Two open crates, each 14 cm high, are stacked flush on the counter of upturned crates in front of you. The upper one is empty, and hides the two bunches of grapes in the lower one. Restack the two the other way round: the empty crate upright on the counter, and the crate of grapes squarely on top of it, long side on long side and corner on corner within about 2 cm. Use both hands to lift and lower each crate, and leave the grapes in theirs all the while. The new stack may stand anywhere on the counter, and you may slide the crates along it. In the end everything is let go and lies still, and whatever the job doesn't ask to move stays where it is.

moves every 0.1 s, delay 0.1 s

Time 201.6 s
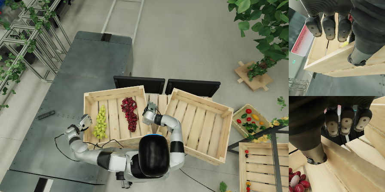C562 R510760368463586535453516413025e543714322 L407761343463583543582507557012e431709286

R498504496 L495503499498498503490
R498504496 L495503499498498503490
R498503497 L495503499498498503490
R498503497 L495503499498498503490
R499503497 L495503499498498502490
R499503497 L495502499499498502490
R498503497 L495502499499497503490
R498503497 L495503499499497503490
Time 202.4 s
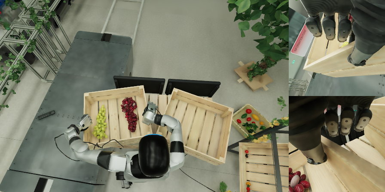C562 R510760368463586536453516413025e543714322 L407761343463583542582507557012e431709286

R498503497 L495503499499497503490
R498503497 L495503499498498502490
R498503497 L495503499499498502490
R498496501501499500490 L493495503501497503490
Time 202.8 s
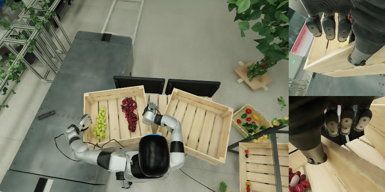C562 R510760368463586536453516413025e543714322 L407761343463583542582507557012e431709286

R497489504503499501490 L492488506503497504490
R495466510505499501490 L490465511504497504490
R492444515506499501490 L486441516506497504490
R491429516506499501490 L487427518507497504490
